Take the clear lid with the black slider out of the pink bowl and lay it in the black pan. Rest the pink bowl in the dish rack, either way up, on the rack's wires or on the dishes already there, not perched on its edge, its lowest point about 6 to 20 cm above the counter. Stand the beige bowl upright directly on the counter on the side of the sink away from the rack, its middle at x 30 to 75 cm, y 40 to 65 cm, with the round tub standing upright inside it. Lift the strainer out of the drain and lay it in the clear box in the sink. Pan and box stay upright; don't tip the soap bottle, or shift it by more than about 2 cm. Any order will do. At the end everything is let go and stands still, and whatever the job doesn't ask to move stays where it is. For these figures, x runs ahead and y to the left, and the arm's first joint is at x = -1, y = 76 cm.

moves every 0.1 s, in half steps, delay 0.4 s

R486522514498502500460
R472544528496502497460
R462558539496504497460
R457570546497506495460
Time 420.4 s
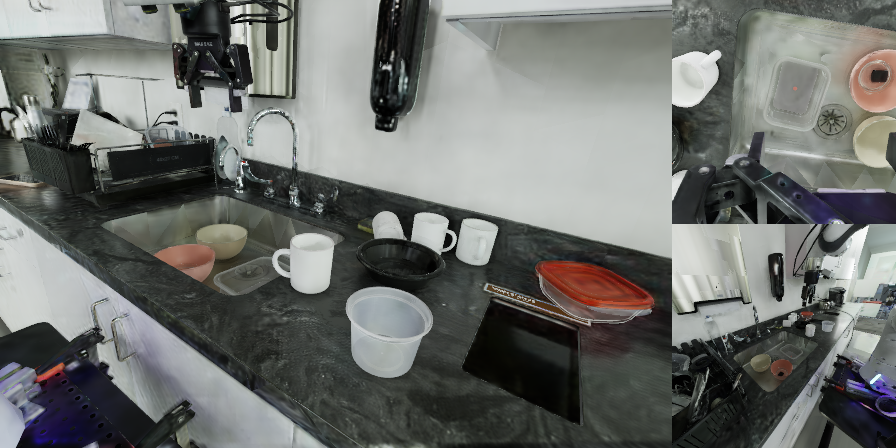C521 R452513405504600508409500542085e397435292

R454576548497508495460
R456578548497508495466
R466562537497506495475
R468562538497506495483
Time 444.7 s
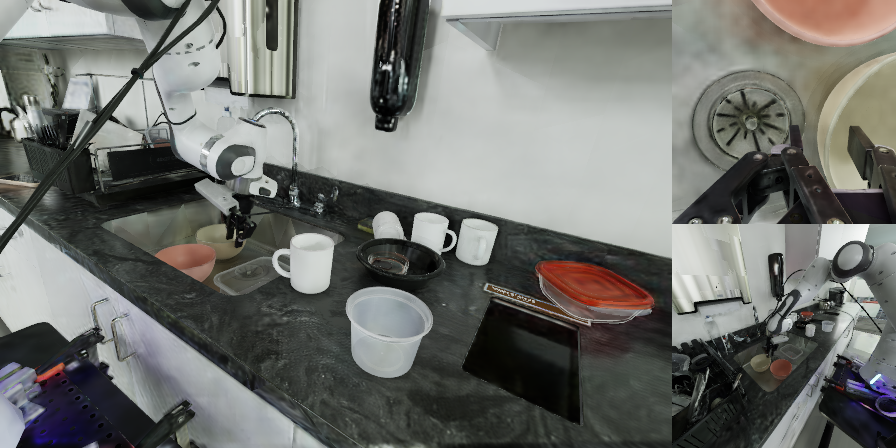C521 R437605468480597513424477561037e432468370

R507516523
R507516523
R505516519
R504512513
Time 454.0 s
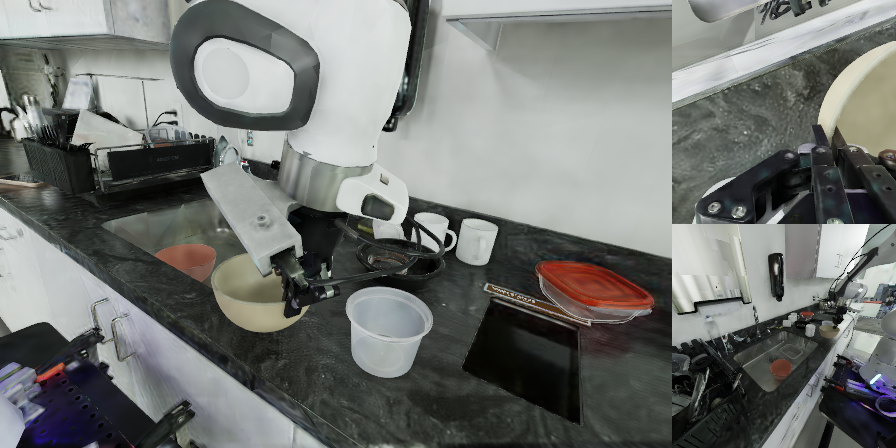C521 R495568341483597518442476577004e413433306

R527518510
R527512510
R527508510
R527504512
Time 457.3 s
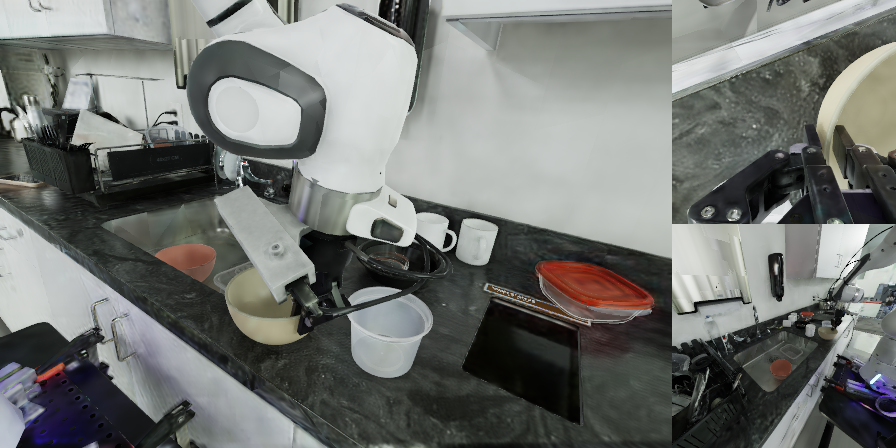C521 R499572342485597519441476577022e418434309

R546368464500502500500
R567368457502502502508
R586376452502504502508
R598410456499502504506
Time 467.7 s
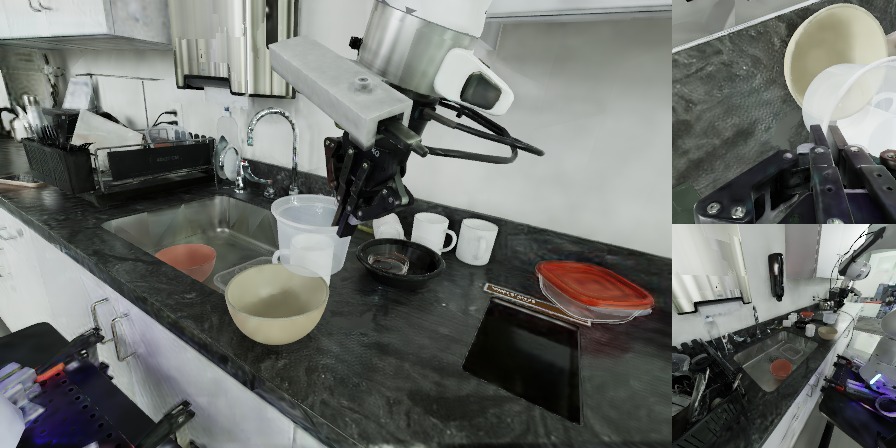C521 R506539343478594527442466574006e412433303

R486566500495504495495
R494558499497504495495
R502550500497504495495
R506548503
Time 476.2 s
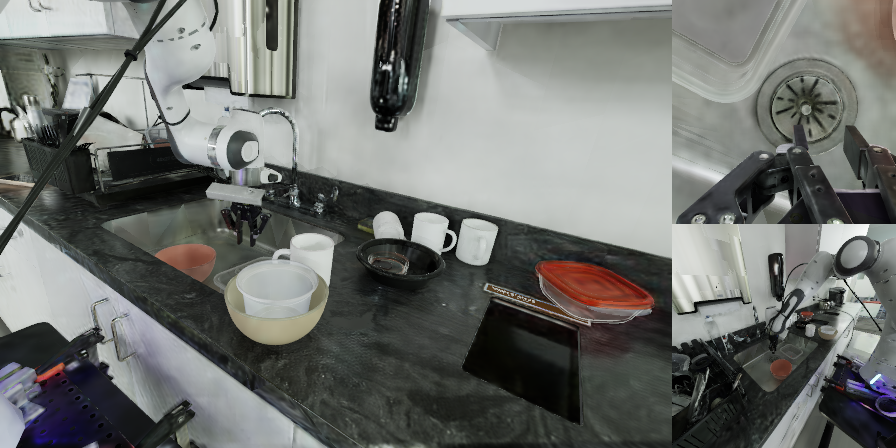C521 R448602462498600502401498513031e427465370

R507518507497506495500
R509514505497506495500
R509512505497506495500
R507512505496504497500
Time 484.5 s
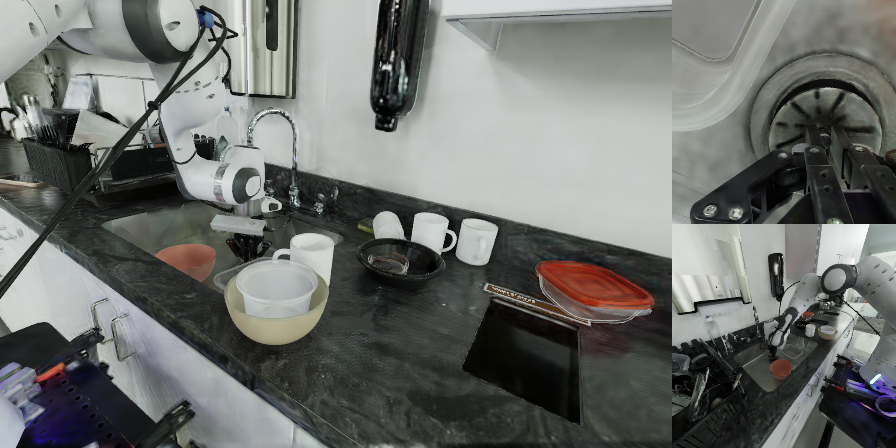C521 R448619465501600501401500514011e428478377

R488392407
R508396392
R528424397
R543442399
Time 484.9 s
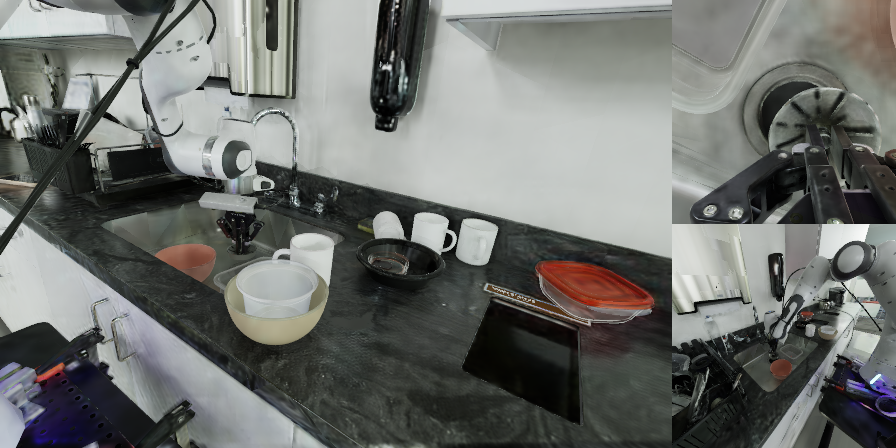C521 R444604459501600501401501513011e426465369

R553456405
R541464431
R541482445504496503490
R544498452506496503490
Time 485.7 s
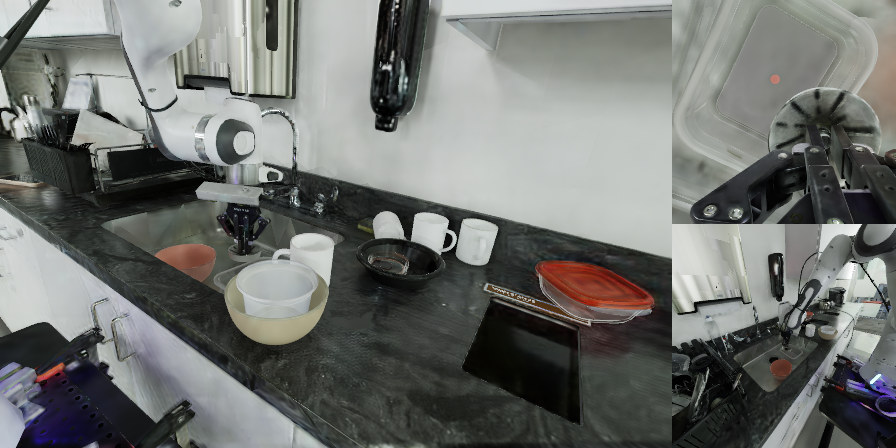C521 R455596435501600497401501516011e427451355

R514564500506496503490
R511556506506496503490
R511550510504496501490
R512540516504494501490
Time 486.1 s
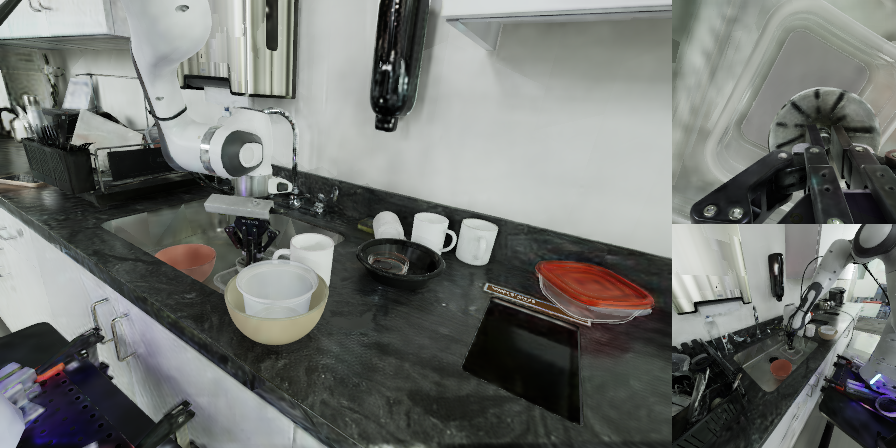C521 R461601428501600498401501516011e430453356

R513532520504494501490
R513526522504494501490
R513520522504494499490
R513514522504494499490
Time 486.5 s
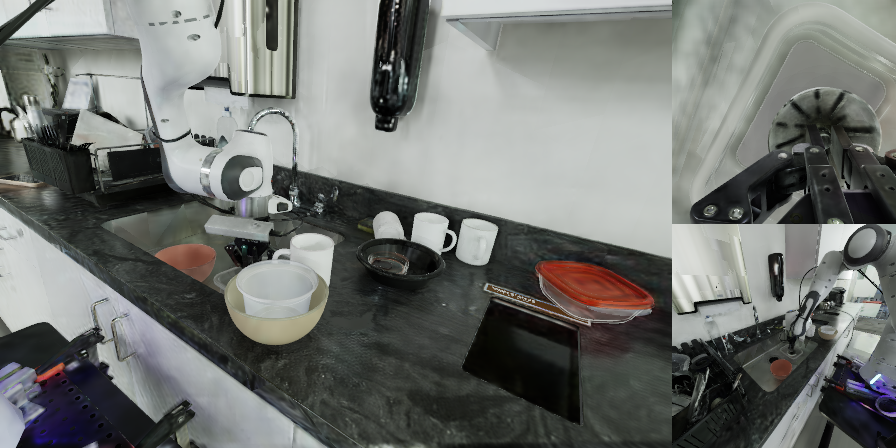C521 R461612426500600498401500517011e433458360

R513508522504494499490
R513506522504494499490
R513504522504494499490
R513506522504494499490
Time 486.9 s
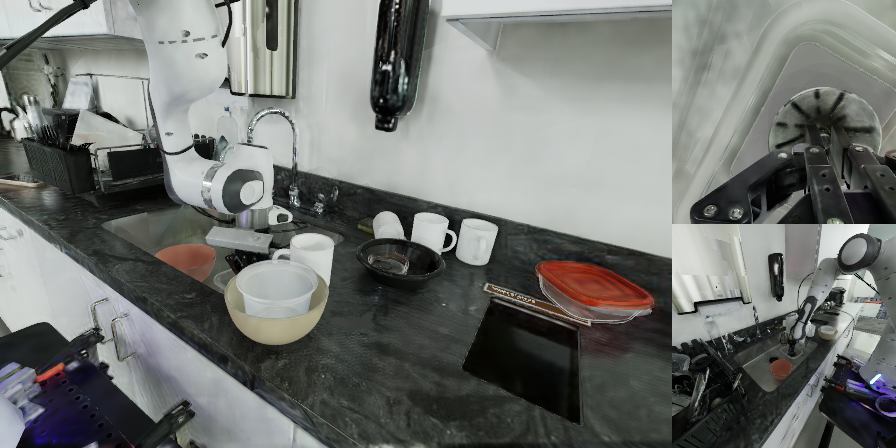C521 R461618426499600498401500517011e435461363

R513500522504494499490
R511498520504494499490
R511498520504494499490
R510498518502494498490
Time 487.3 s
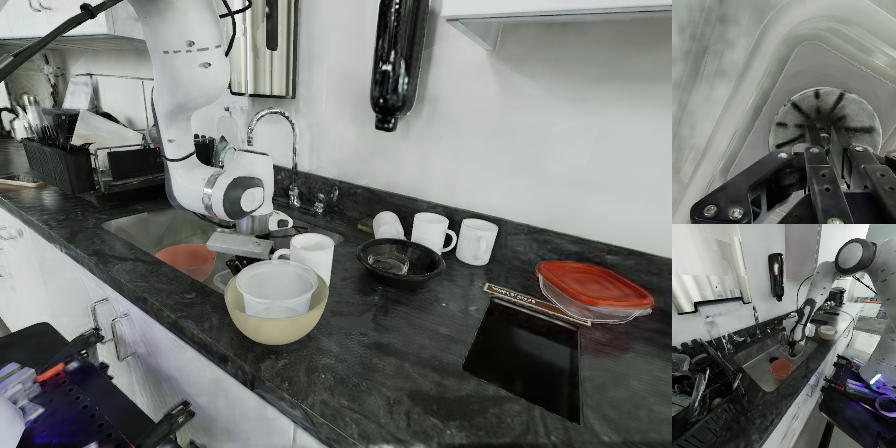C521 R461620426499600498401500517011e435463365

R510498518502494498490
R510498518502494498490
R508498515502494500490
R506498511
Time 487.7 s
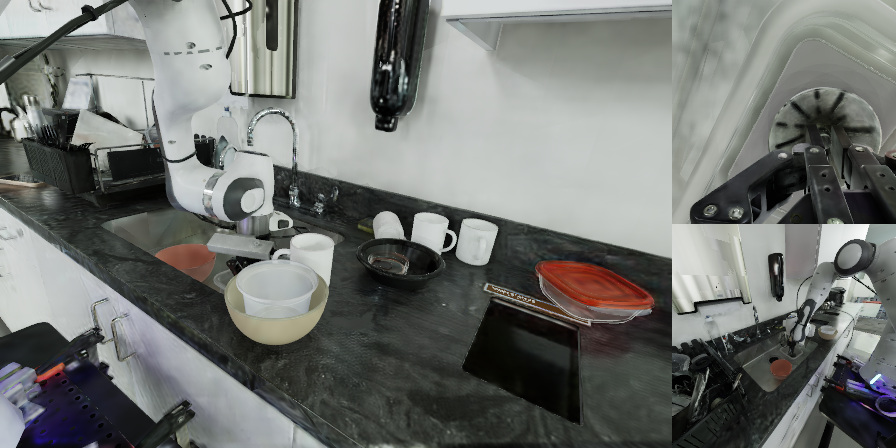C521 R461620427500600499402500517011e436464365

R503498507
hold
hold
hold
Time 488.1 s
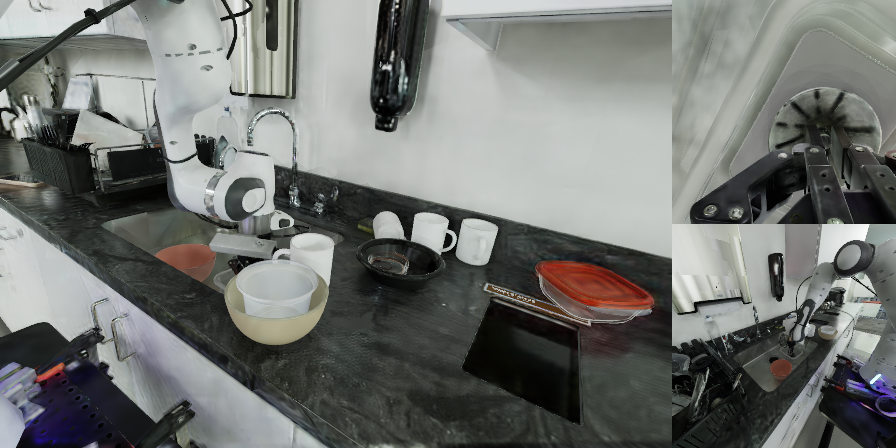C521 R462620429500600499401500514011e436464365

hold
R498498498
R498498498
R498498498
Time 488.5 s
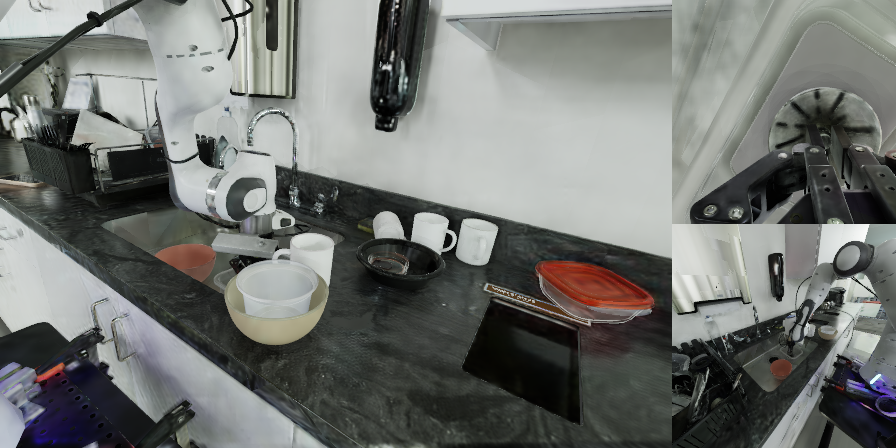C521 R463620429500600500401500514011e436465366

R498498498
R498498498
R498498498
R498498498
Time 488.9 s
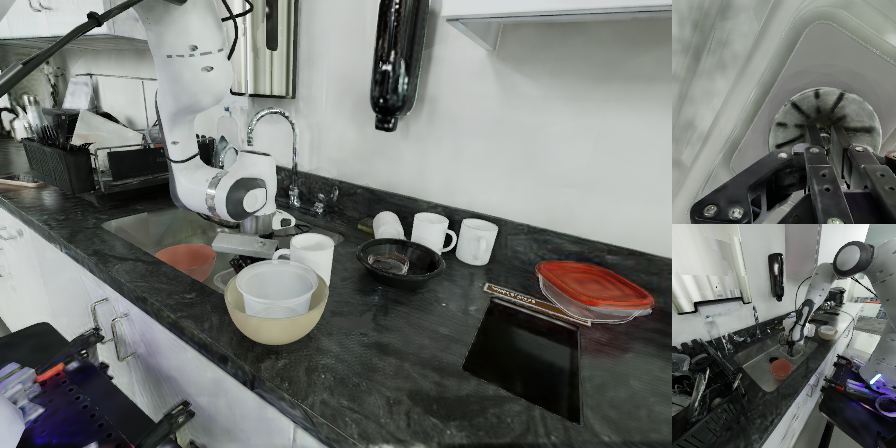C521 R463620429500600500401500514011e436465366

R498498498
R498498498
R498498498
R498498498
R498498498
hold
R498498498500500500514
R498498498500500500514
R498496498500500500514
R500496498500500500506
R502458500
R500418500
R498374502502500502500
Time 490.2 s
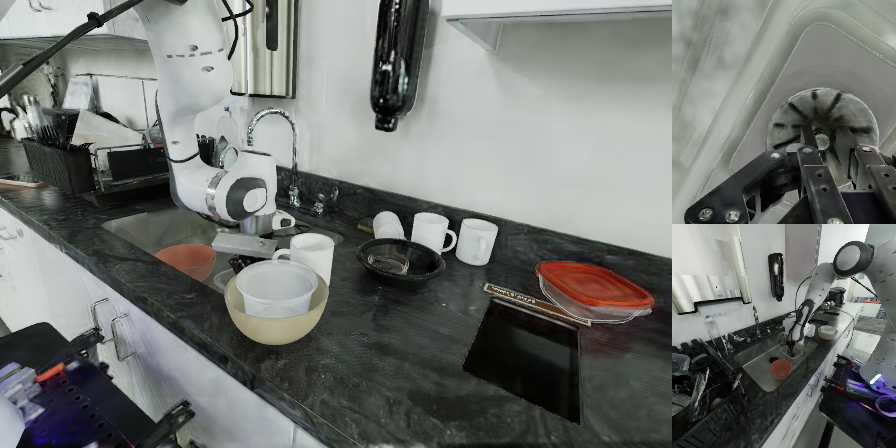C521 R462620429500600499401500514025e436464365

R494340499503500505500
R465334501504500513500
R441338503503500519500
R420378506503498521511
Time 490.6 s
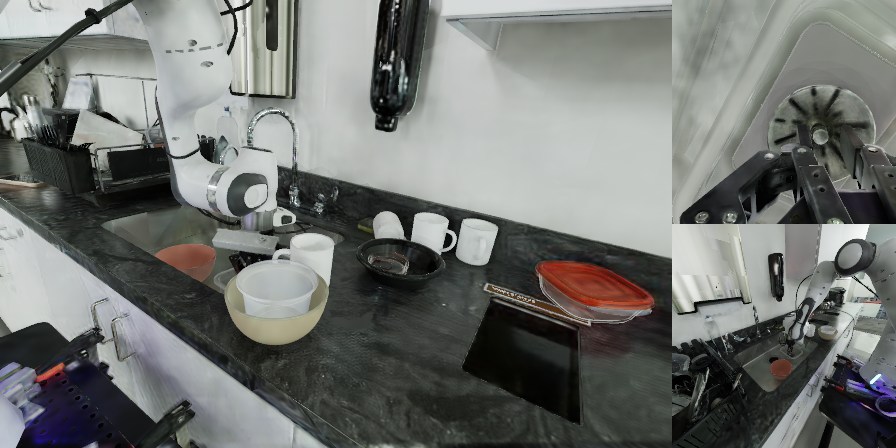C521 R463615430499600499401499515025e435460362

R409416511503498521511
R413450511504498517510
R434476508502500512500
R448496506502500510500
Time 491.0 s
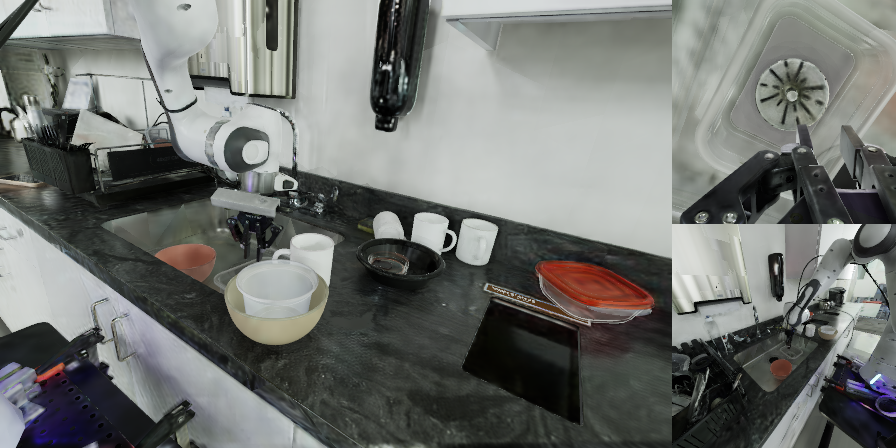C521 R457592433490600501402490515027e430450352

R461508506503502509500
R465512505503502507500
R471514508
R476516511501500504500
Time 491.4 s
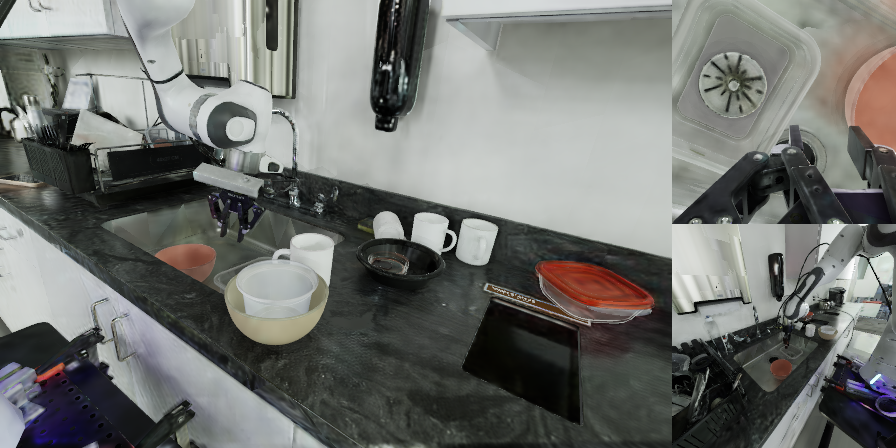C521 R444586435482598502403482514037e427447348

R482516511
R486518512
R486516514504502503500
R487516516
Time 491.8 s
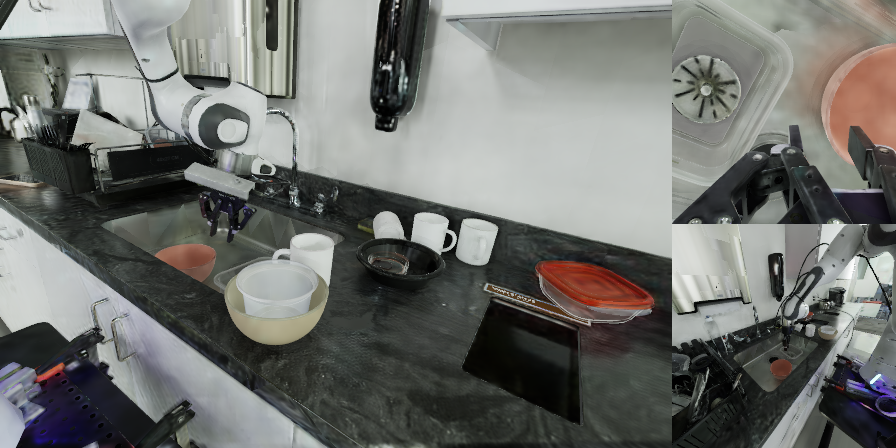C521 R439586435478598502403478513037e427447348

R487514518
R493512517
R500510516
R504510517504502499500
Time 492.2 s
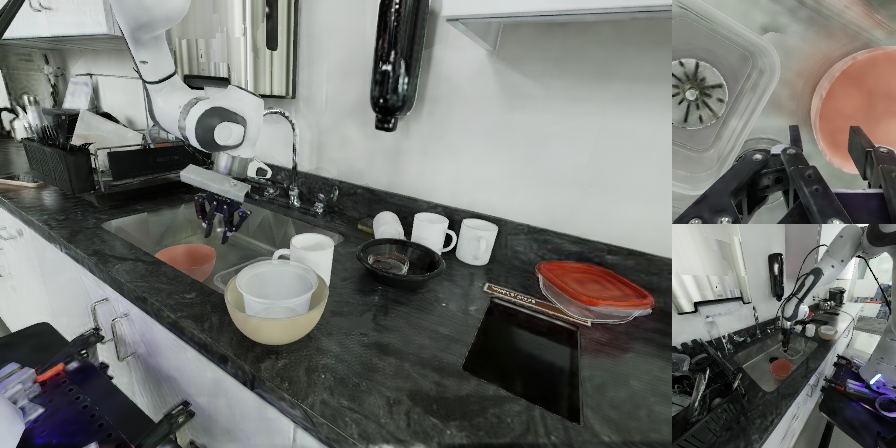C521 R436588435476597501404476513037e427447349

R506510517504504499500
R506510517504504499500
R506508517504502499500
R506508515
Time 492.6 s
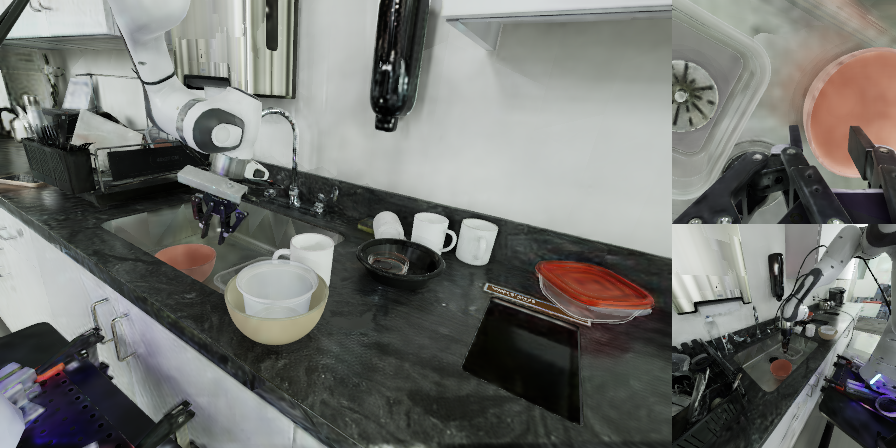C521 R434588435475597501404475513037e427447350

R504506513
R503504509
R501502504
hold
hold
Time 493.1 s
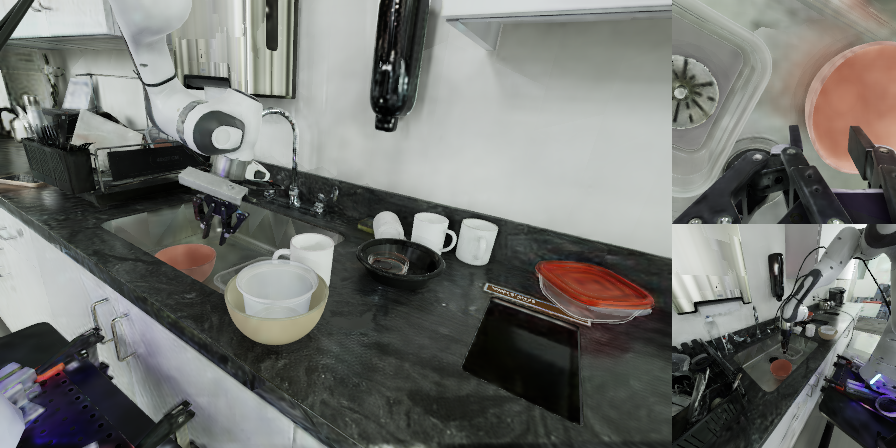C521 R435589437475597502404475514037e427448350

hold
hold
hold
hold
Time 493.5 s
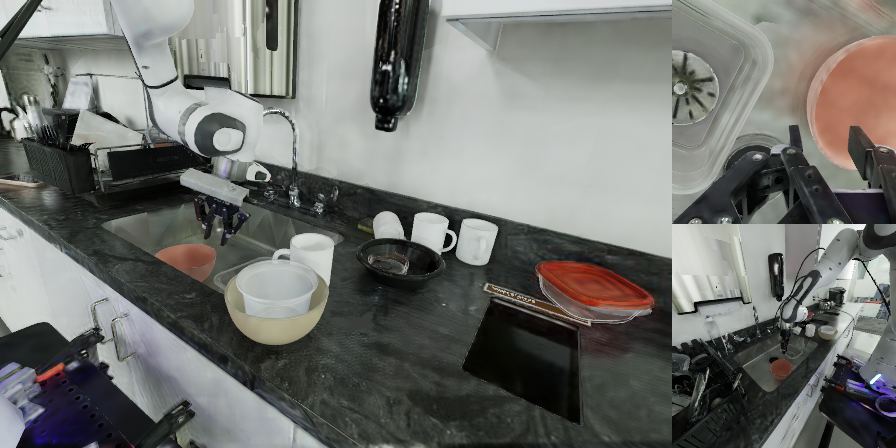C521 R435590438476597503404475514037e428449351

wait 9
R494526501
R489550504
R487570508
R489564506
R489562506
R493554507
R495548509
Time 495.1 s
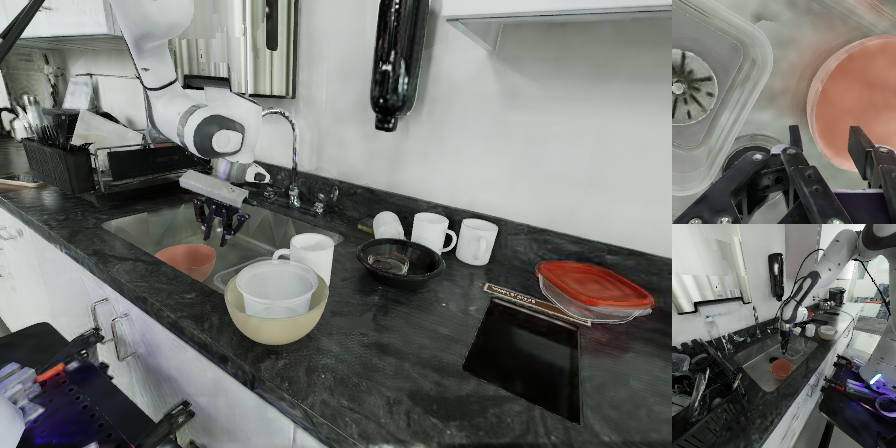C521 R434593438476597503404476513037e428450353

R495542509
R497538510
R497534510
R497532510
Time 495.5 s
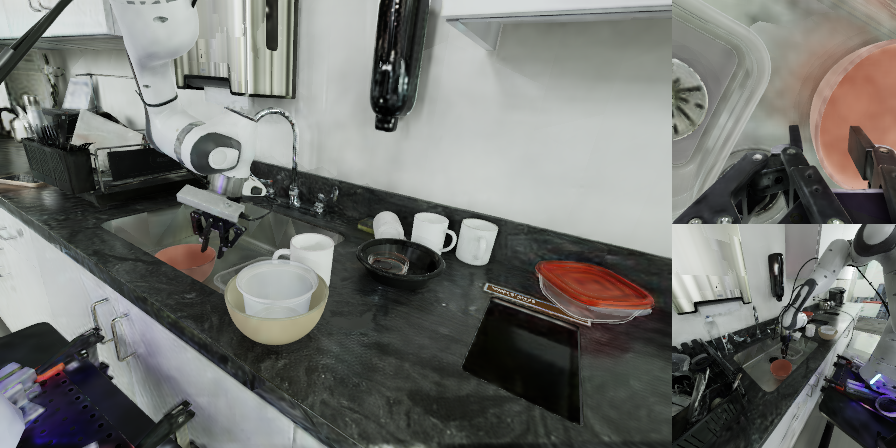C521 R432600438476597503404475514037e430453357

R497532510
R497532510
R499526510
R499520508
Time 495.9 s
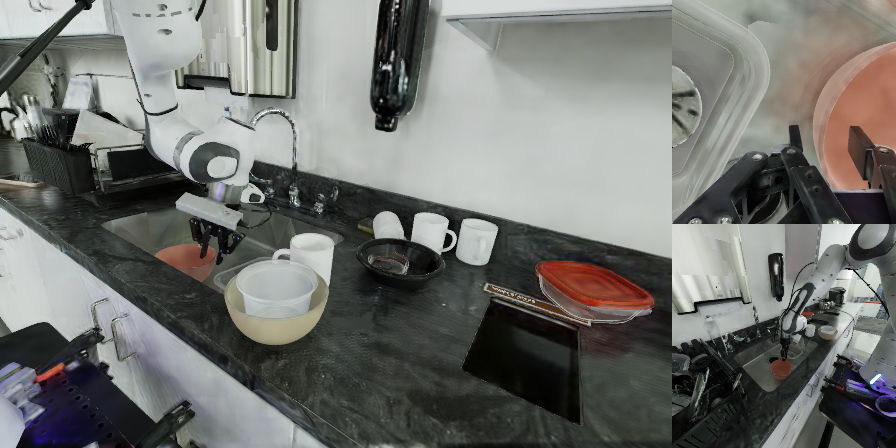C521 R431604438475597503404475514037e431456359

R501516508
R501512508
R501512508
R501510506
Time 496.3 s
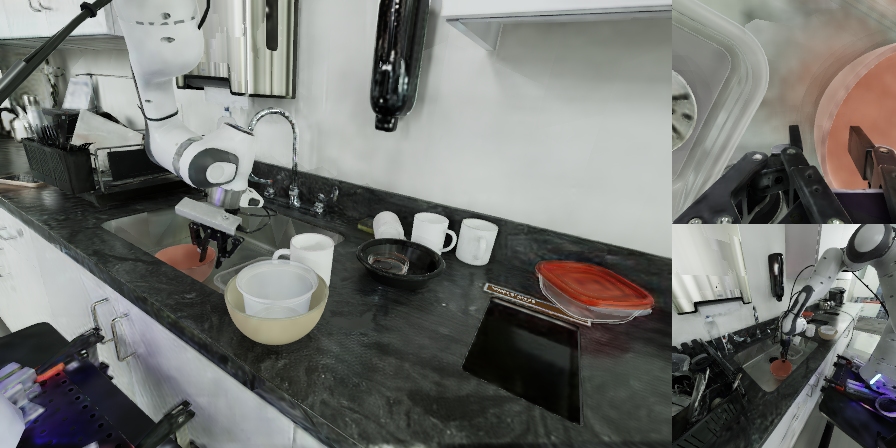C521 R431607438475597503404475514037e431457360

R501510506
R501508504
R502506502
hold
hold
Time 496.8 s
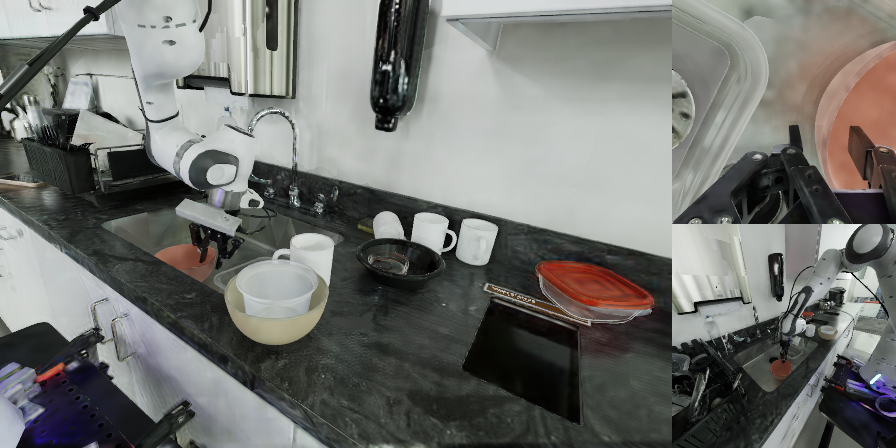C521 R431607439475597503404475514037e431458361

hold
hold
hold
hold
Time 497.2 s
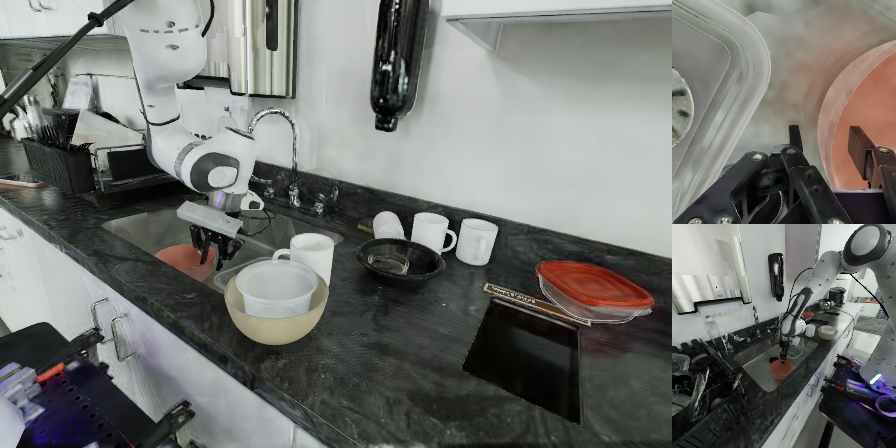C521 R431609439475597503404475513037e432459362

hold
hold
hold
hold
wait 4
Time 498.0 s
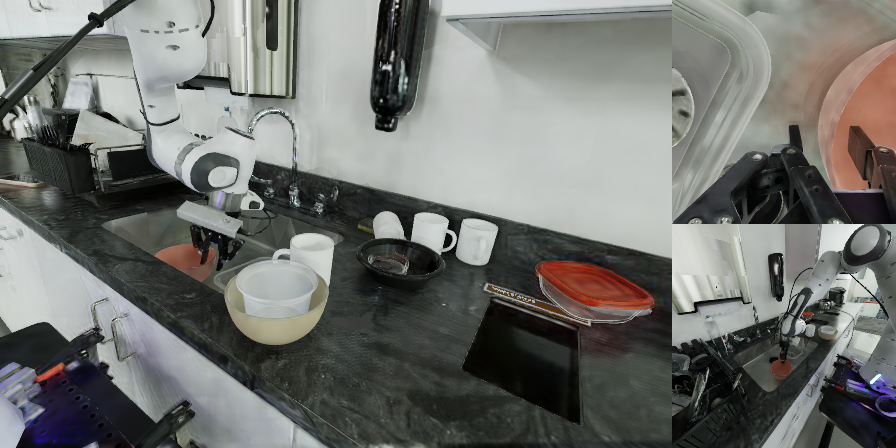C521 R431609439476597503404476514037e432459362

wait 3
R500496498500500500463
R500496498500500500463
R500496498500500500466
R500498498500500500475
R499500496500500500484
R499500496500500500492
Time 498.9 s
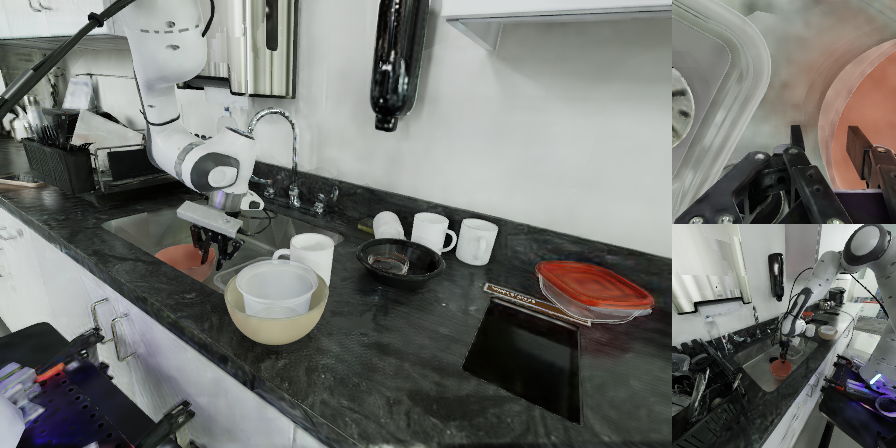C521 R431608439476597503404476514026e432459362

hold
hold
hold
hold
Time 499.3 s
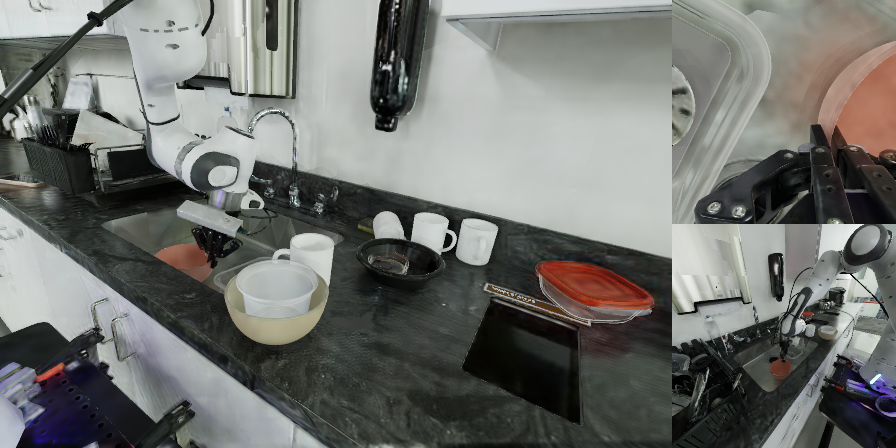C521 R431608439476597503404476514005e432458362

hold
hold
hold
R500468502
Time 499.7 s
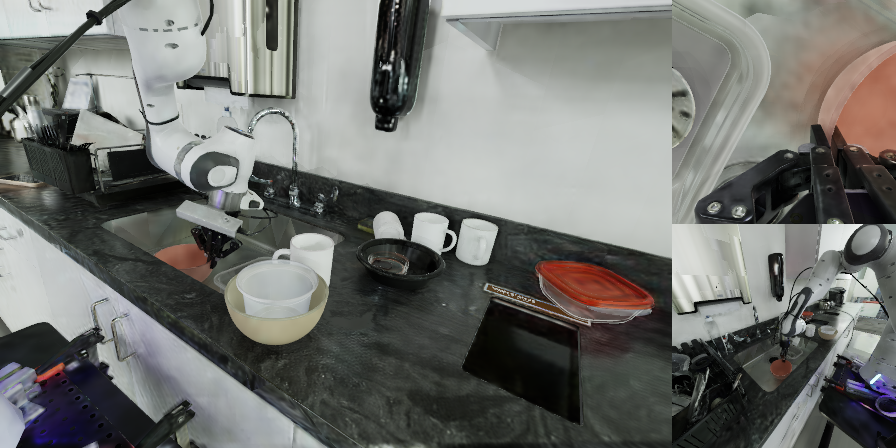C521 R431608439476597503404476514005e431457360

R500438502
R488394510500506500496
R474362514498510502496
R457344520498512502496
R446338524498512502496
R437342527497514504496
R433348530497514504496
R428354538497514506496
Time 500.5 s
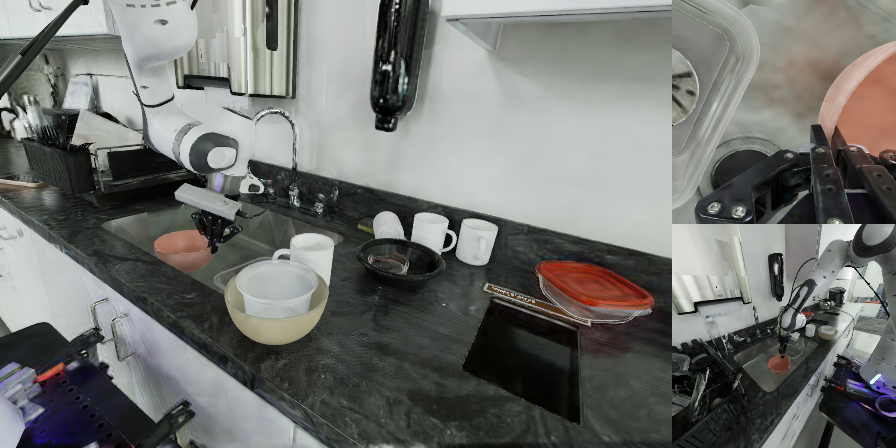C521 R430593443477597505404477517005e427451355

R426356546497514506496
R423360553497514506496
R421362557497514508496
R418364561497514508496
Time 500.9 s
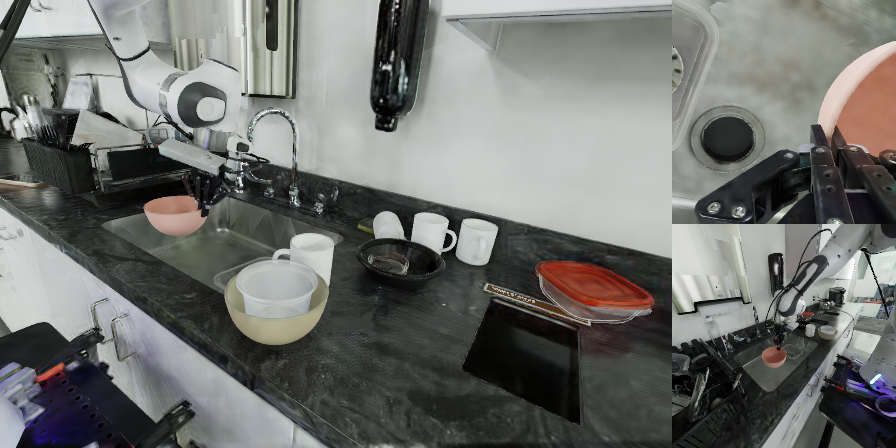C521 R423571447479598507405478523005e419443345

R418368565497514506496
R415372568495514505496
R412376572495512503496
R410384576495512503496
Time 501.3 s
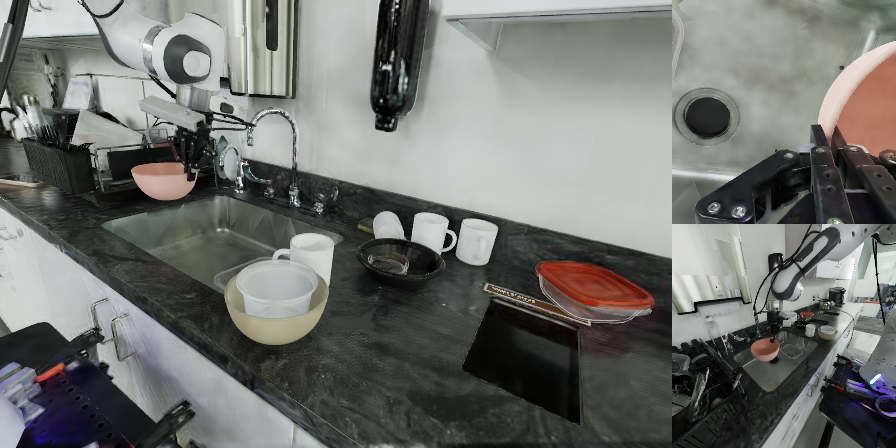C521 R413551454479597509407477530005e414440340

R407388581495512503496
R402400588495512505496
R399412596493512505496
R403434595493510505496
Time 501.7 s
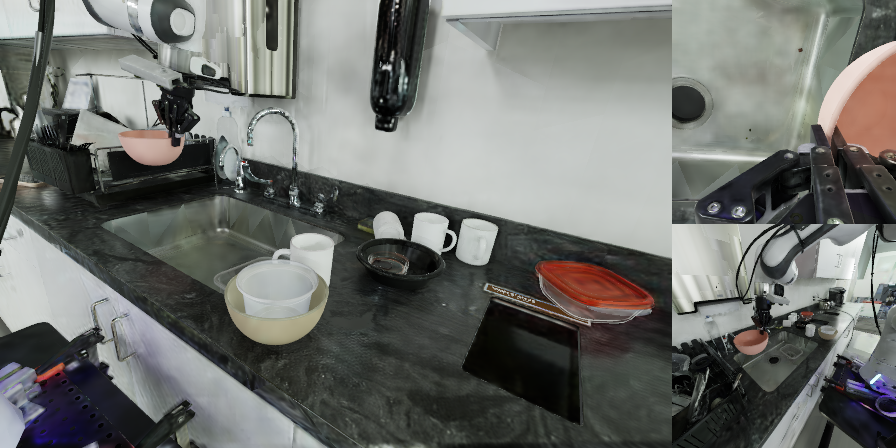C521 R401532463480597511410477537005e411439339

R411454592493508505496
R416468589493508505496
R439482570493504505496
R437492569493504505496
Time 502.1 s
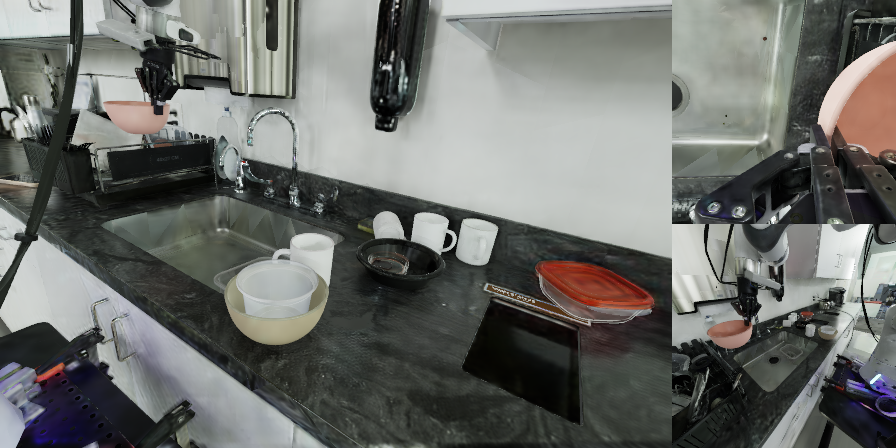C521 R387516472481597513413477543005e409441344

R433498571495506505496
R422500575495506505496
R436504561495504503496
R436522561493504503496
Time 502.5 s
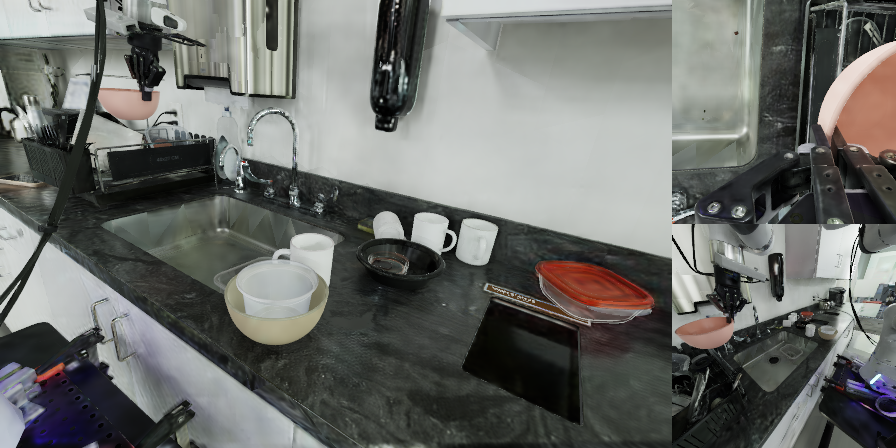C521 R377511481481597514415476547005e408447353

R438538562493506503496
R433550567495508503496
R447544555495506503496
R462562541
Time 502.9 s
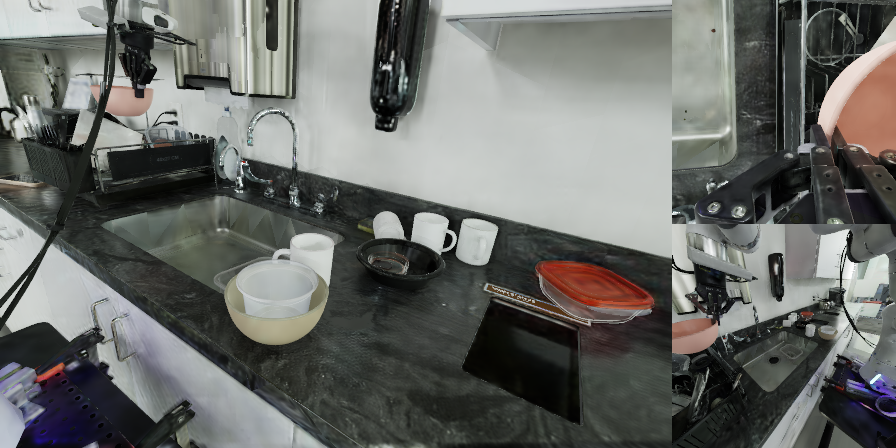C521 R368511488480597515417476550005e406453361

R477576531
R486586524
R489574523
R490572515
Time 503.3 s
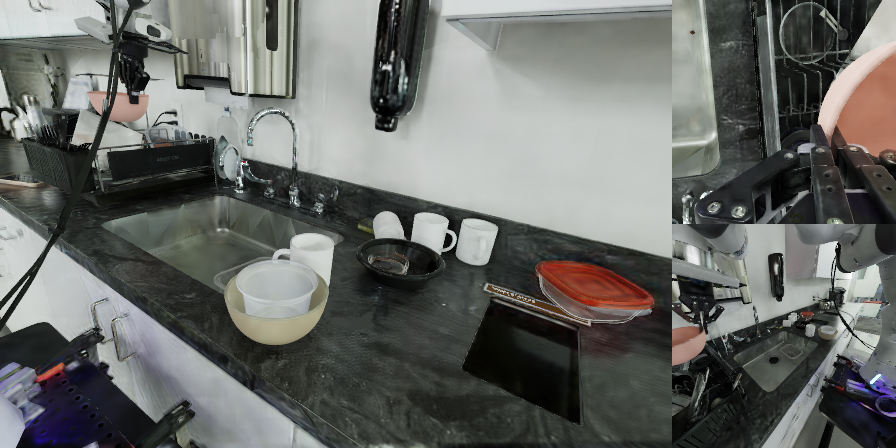C521 R361517495480597514419476553005e403459368

R490564511
R491558507
R491554507
R493546507
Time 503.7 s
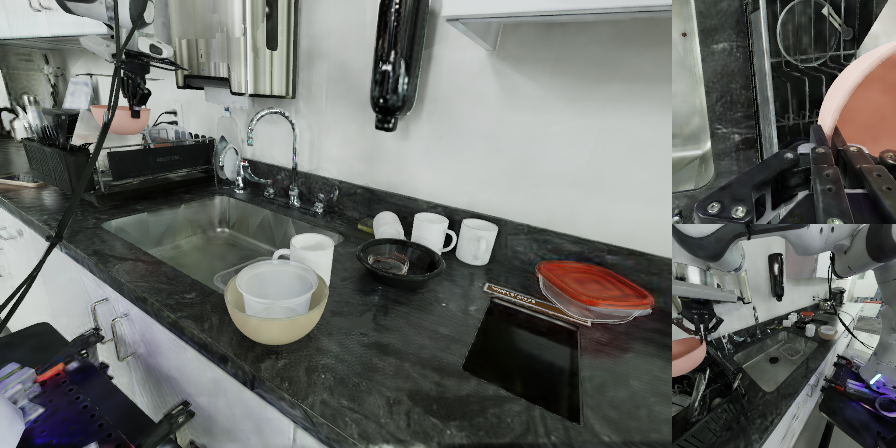C521 R360527497479597513419476554005e403462371

R493542507
R495536507
R495534507
R495534507
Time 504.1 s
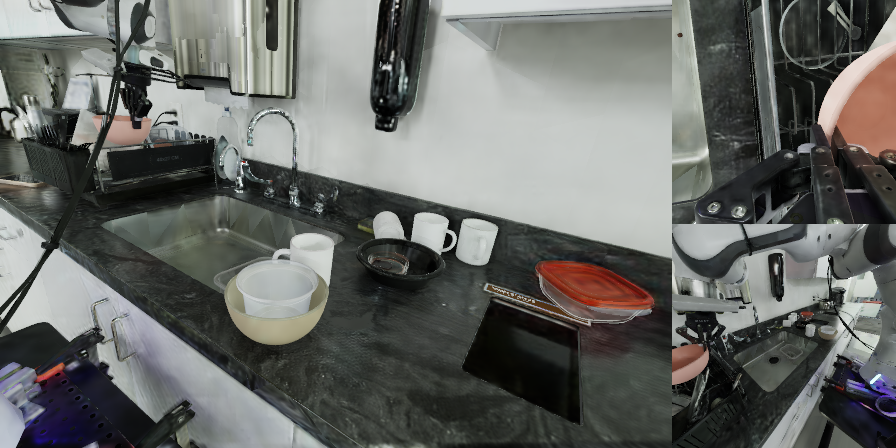C521 R360534497479597513419476554005e403463371

R493534507
R493530507
R493524507
R495520507
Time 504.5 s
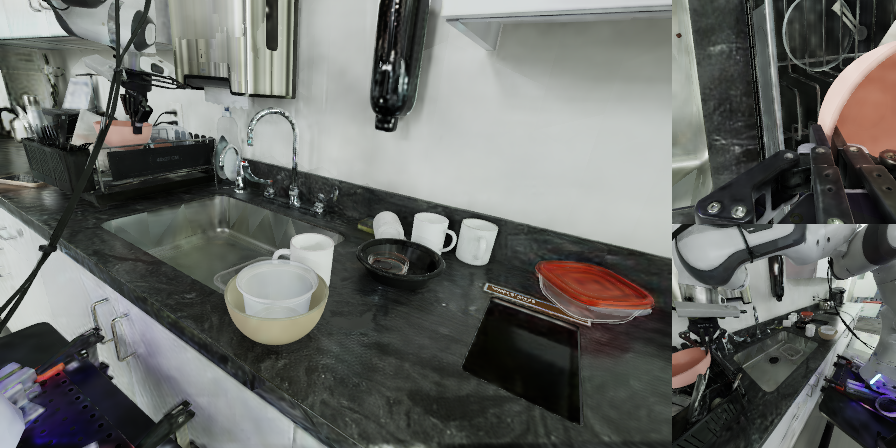C521 R360537497479597513420476554005e403463372

R495516507
R495516509
R495514507
R495510507
